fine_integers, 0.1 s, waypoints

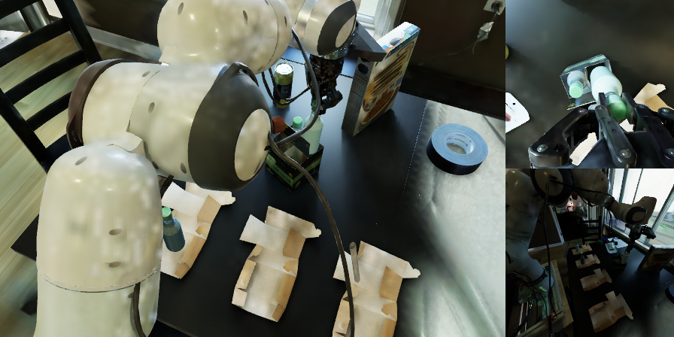R 693 -162 259, -2 -1 -100, -82 -58 2, 26. Camera 0 -175 955, 56 14 -81, 24 -97 0
69290,-16219,25854,27730,-14376,-203,2551

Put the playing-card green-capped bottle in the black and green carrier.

69142,-16120,23520,27866,-14397,-62,5
